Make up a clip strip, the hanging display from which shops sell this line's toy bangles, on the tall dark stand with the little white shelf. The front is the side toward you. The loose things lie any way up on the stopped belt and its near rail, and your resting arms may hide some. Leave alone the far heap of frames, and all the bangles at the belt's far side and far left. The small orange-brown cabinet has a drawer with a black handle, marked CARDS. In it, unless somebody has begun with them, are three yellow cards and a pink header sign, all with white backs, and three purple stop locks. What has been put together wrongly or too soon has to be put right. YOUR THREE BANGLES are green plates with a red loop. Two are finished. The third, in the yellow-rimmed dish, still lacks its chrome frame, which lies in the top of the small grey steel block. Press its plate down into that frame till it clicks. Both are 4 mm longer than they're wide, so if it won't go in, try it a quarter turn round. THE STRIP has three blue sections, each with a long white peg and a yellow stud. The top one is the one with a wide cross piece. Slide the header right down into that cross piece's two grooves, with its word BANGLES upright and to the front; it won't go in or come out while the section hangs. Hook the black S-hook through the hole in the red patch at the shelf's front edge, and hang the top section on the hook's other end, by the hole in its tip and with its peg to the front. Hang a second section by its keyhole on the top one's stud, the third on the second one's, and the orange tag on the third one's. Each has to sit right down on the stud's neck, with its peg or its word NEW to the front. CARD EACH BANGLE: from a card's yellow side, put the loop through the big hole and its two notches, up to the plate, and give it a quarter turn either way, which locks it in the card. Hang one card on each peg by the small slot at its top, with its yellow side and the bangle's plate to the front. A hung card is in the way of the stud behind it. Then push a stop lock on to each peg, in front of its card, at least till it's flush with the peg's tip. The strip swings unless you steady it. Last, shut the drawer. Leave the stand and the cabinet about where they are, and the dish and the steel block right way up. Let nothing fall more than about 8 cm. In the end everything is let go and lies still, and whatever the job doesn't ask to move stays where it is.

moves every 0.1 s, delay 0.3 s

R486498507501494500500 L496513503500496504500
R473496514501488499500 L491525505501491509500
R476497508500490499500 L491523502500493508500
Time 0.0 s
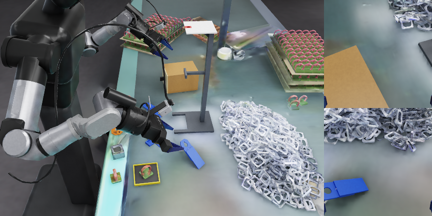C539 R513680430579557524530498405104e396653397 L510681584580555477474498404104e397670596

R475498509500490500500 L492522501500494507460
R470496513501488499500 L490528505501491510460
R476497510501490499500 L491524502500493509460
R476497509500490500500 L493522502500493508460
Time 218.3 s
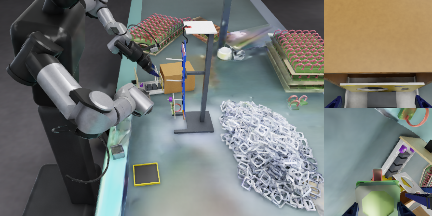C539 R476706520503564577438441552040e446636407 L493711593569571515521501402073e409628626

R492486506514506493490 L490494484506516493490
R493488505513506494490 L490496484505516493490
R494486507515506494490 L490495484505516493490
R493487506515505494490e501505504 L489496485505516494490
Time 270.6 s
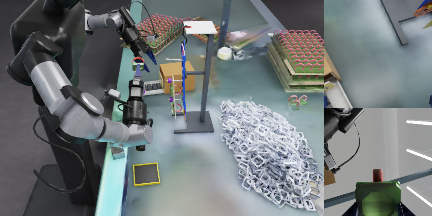C539 R475646495495458591507409459040e441629399 L488692567559576473472488405102e393652617

L505521523504486504500
L503518517502489504500
L503517516502490504500
L505518520503489504500
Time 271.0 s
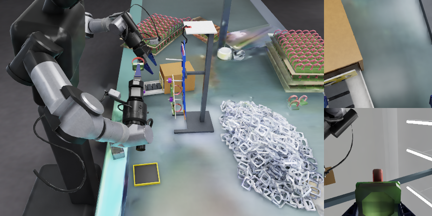C539 R475646495495458591507409459040e441629399 L489701577558580488491491401102e394655614

L504518517503490504500
L502510509502494502500
L501508506501496501500
L502509509501495502500
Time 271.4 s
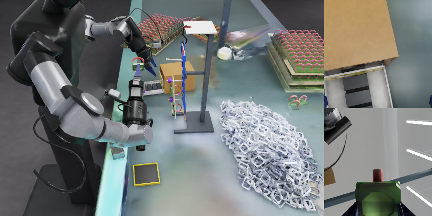C539 R475646495495458591507409459040e441629399 L491708585555584500506495400102e396658612

L502509509501495502500
L502506507501495501500e503507493
L501506505501496501500e502506494
L501504504500497501500
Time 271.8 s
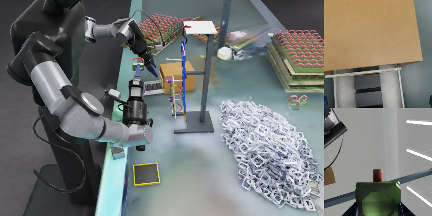C539 R475646495495458591507409459040e441629399 L492711588553585505513497401102e398659610

L501504504500498501500
L501504504500497501500
L501504504501497501500
L500504503
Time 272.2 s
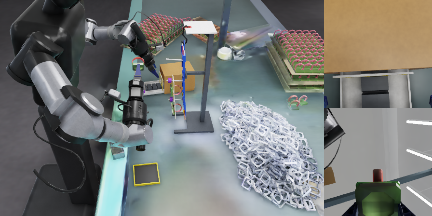C539 R475646495495458591507409459040e441629399 L492713590551585508517499402102e399661609

L500502501
hold
hold
hold
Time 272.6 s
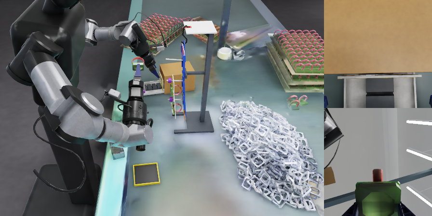C539 R475646495495458591507409459040e441629399 L492714592550586510520500402102e400661608

L506510499500499502500
L512519500
L509513499
L504508501
L505508500500500501500
L505510500
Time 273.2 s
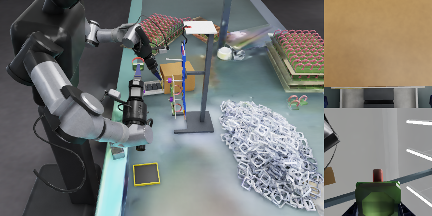C539 R475646495495458591507409459040e441629399 L495719592549587511521500402102e403662606

L506509500
L503505501500500500491
L501502500500500500490
L500500500500500500494
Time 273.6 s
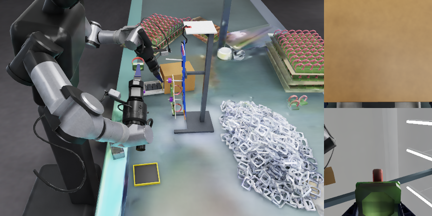C539 R475646495495458591507409459040e441629399 L497723592548587511521500402102e404663606

hold
hold
hold
L500499500500500499506
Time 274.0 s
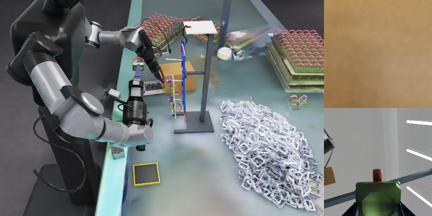C539 R475646495495458591507409459040e441629399 L497723592548587511521500402098e404663605

L500498499
L500493500
L500488500
L501486501
L502486501
L501491501
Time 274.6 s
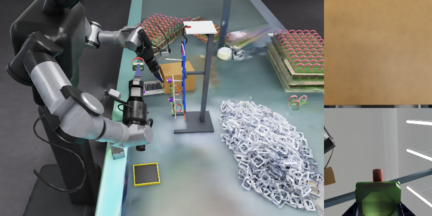C539 R475646495495458591507409459040e441629399 L497721592548587511521500402098e404663606

L501496501
hold
hold
hold
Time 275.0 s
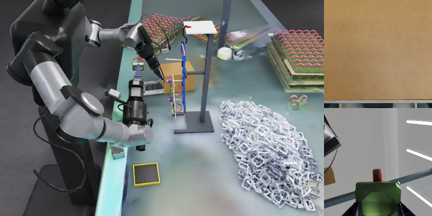C539 R475646495495458591507409459040e441629399 L497718592549587510521500402098e405662606

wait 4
R499501497501507495490 L490489498500500500490
R499502495501513491490 L480478496
R498502494501514492490 L480473490499498497490
R498501494502514492490 L483473485498497495490
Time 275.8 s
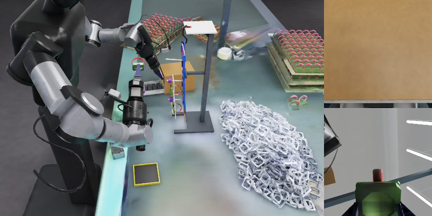C539 R475646495498458591501409458040e440630399 L495716592548587511521500402097e403662607

R498500497502509496490 L489483488499498496490
R498500498501508496490 L495485483498496493490
R499500496501511493490 L495483474497493490490
R499501496501510495490 L495485473497494491490
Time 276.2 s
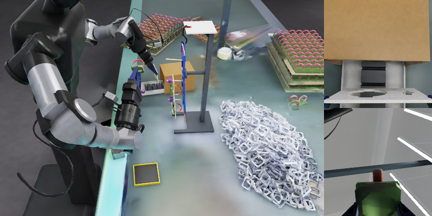C539 R474647492510456589484411458040e435632396 L489706588552585511525498403097e399662607

R499501496501511495490 L500487471496494489490
R499500495501513493490 L504487468495493486490
R498501497501508495490 L502493474496497491490
R498500497502508495490 L503496474496498491490
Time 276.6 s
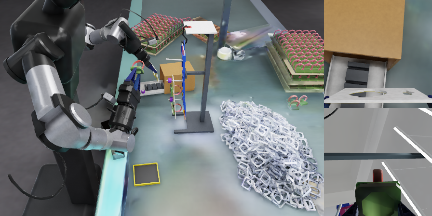C539 R474647491520454586468413461040e431634395 L488699579564576515535490407097e395666602

R499500496502513492490 L507493469495495486490
R499500497501509495490 L502498473495498491490
R498500497501508495490 L497497473495499490490
R499500495502513492490 L497490470495497485490
